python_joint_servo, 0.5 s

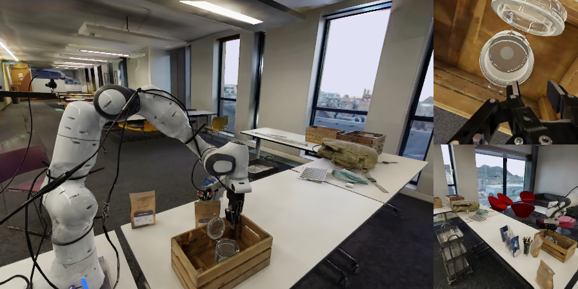R joints 13 16 -31 -121 6 134 47, 537 -180 178, -5 -7 -100, 92 38 -8, 39. Camera 14 -739 717, 58 77 -26, 80 -59 3
arm.servo_j([0.227, 0.285, -0.541, -2.114, 0.100, 2.332, 0.817])
arm.gripper.move(0.039)

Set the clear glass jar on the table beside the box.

arm.servo_j([0.164, 0.440, -0.497, -2.110, 0.338, 2.468, 0.936])
